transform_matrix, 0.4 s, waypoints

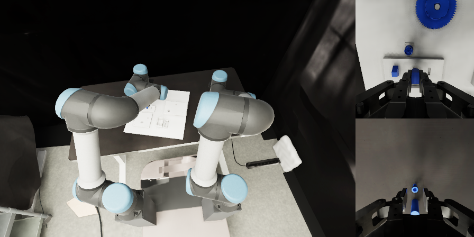R 528 -266 67, 0 0 -100, -22 -98 0, 28. L 608 163 51, -10 4 -99, -22 -98 -1, 12. Camera -170 -14 1076, 53 -2 -85, -7 -100 -2
right matrix: 0.975 -0.222 0.004 0.528 -0.222 -0.975 0.001 -0.266 0.004 -0.002 -1.000 0.067; gripper: 0.028
left matrix: 0.971 -0.219 -0.097 0.608 -0.217 -0.976 0.036 0.163 -0.103 -0.014 -0.995 0.051; gripper: 0.012

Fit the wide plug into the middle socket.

right matrix: 0.975 -0.223 0.004 0.528 -0.223 -0.975 0.001 -0.265 0.003 -0.002 -1.000 0.067; gripper: 0.027
left matrix: 0.971 -0.220 -0.098 0.608 -0.217 -0.975 0.036 0.164 -0.104 -0.013 -0.995 0.046; gripper: 0.000
